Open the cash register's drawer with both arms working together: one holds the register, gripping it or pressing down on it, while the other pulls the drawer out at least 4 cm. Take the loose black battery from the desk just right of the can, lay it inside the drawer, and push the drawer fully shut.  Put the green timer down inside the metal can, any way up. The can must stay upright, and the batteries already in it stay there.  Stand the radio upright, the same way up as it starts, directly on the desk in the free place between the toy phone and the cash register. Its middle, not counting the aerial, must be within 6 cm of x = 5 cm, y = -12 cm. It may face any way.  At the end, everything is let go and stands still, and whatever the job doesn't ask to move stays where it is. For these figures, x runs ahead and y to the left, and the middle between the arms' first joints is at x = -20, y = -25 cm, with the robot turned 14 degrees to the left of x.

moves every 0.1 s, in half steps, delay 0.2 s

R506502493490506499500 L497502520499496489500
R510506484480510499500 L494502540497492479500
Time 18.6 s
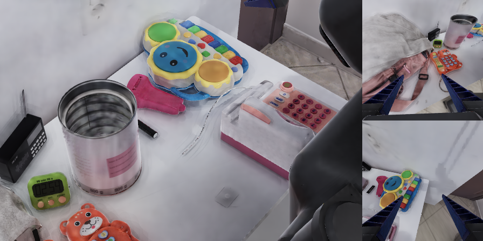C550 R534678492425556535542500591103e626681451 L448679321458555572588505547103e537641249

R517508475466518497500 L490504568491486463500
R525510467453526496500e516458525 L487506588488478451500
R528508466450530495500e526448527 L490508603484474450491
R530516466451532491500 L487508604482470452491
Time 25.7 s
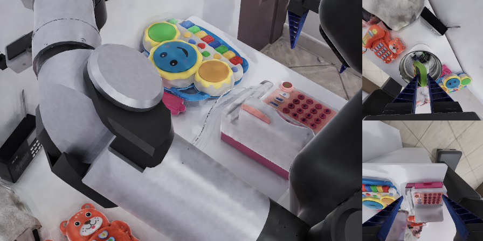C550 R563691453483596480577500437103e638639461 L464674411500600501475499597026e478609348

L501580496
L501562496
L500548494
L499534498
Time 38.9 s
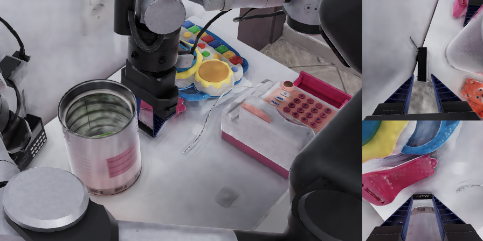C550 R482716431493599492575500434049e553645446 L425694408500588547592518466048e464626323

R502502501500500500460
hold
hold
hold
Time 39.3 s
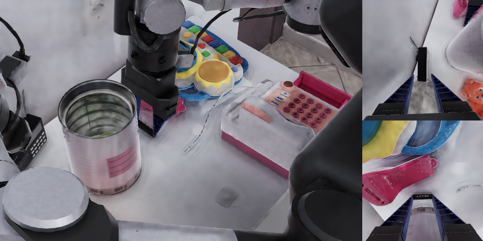C550 R482716431493599492575500434049e553645446 L425694408500588547592518466048e464626323

hold
R502476501
R503452503
R514412504
R528388505
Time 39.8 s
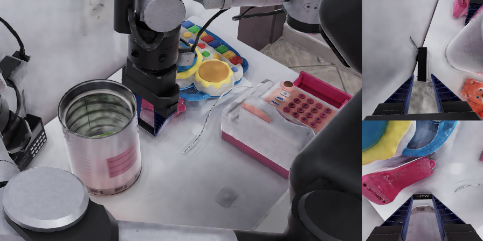C550 R482713431494600493575500434049e554644447 L425694408500588547592518466048e464626323

R559394513497496503490
R589412517497496505490
R611438525
R618452523497496503490
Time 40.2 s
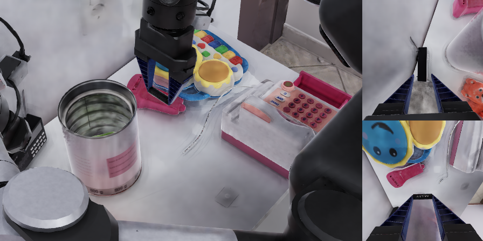C550 R492693433493599491575500434049e562635454 L425694408500588547592518466048e464626323

R623468526495496503490
R625474527e632470539
R628490523497498503490e642468525
R629502521
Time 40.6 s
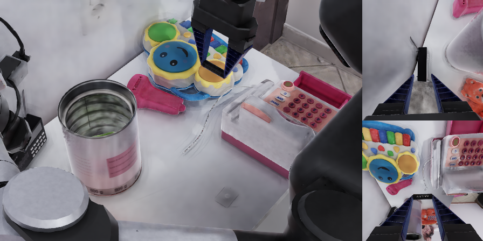C550 R517683439491599488576499435049e586631466 L425694408500588547592518466048e464626323

R632518518498496501490
R628524515497496503490
R623540514
R615552512498500501490
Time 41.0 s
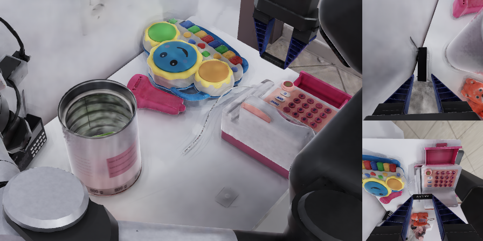C550 R544684444488598486577500437049e616625466 L425694408500588547592518466048e464626323

R581564507
R550574505
R523558498
R512540495498500499490
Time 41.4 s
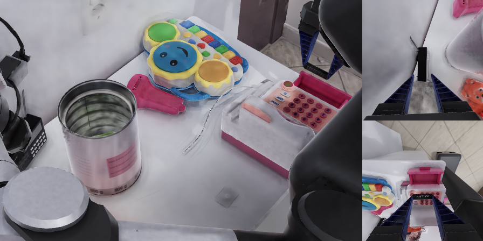C550 R563695447487598485578501437049e638616456 L425694408500588547592518466048e464626323

R501520496
R503508497
hold
hold
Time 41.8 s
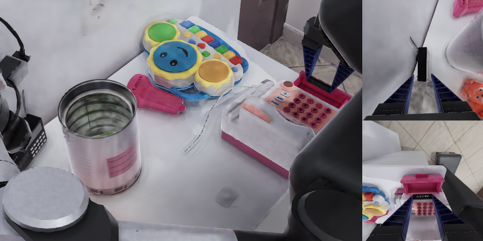C550 R565703447487598484578500437049e639616456 L425694408500588547592518466048e464626323

hold
R502514499
R504528501500504500490
R505532497
R505530497
R503526497
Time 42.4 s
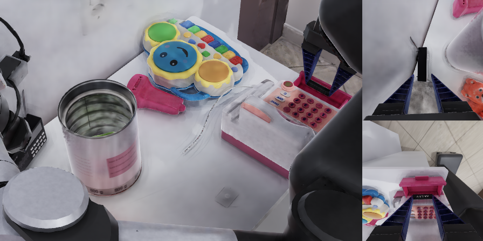C550 R565706447486598485577501436049e639617456 L425694408500588547592518466048e464626323

R501524498
R501522498
R501518498
R500510500498502499514
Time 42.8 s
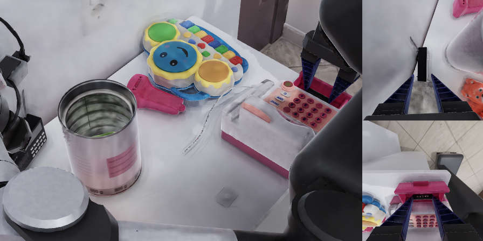C550 R566712447486598485577501436049e639619457 L425694408500588547592518466048e464626323

R500504500498502499509
R500500500500502500507
hold
hold
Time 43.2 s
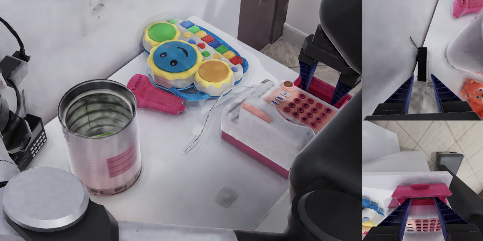C550 R566713447487598484576500435057e638620458 L425694408500588547592518466048e464626323

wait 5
R501478502
R501458504
R506448516499498502500
R516450527
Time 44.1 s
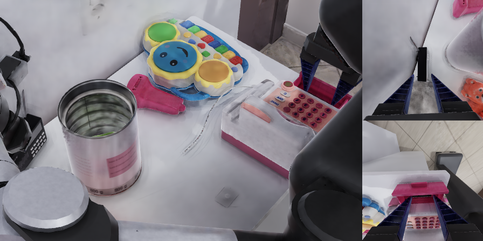C550 R566711447487598484576499435057e639618457 L425694408500588547592518466048e464626323

R530472545497502503500
R540494554497502505500
R534528542
R521550524498504501500
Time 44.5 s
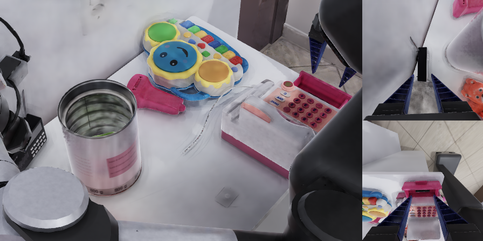C550 R571703453485597482577500437057e642613452 L425694408500588547592518466048e464626323

R504548499
R492536490
R481518476
R480506472
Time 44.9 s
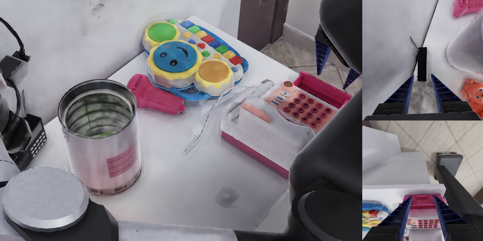C550 R574711457483597481576501435057e642613452 L425694408500588547592518466048e464626323

R475500469
R469498467
R466498464
R468498463
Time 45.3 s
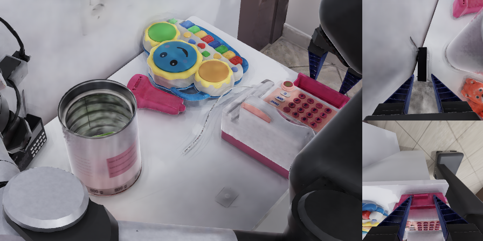C550 R570713451484597481575500434057e641616455 L425694408500588547592518466048e464626323

R475498469
R479498476
R484498481
R486498484
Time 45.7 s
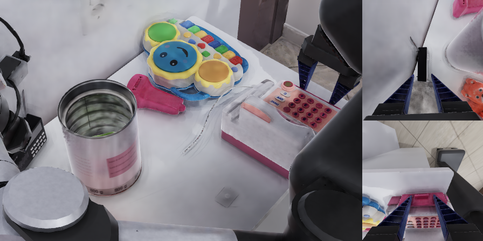C550 R564713445483597481575500434057e638619457 L425694408500588547592518466048e464626323

R492498490
R495498495
hold
hold
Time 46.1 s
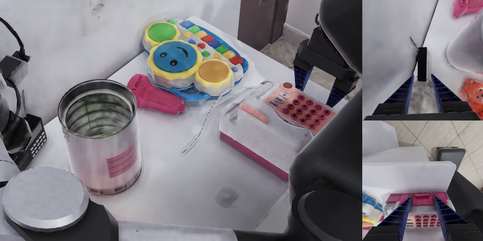C550 R562713442483597481576500435057e637621458 L425694408500588547592518466048e464626323

R508498510 L500516508501498496500
R517496521 L502532517502496494500
R520472526 L502544523502496494500
R517450521 L502546525
R507442520 L501540521
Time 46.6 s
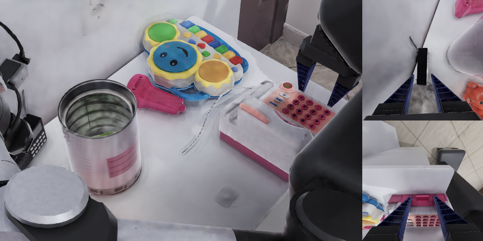C550 R564711444483597480576500435057e639619457 L425698410501588548593517468048e464629326

R505444514 L502532517
R502456509 L499522512
R502470509 L500520508
R501484504 L499512504500498500460
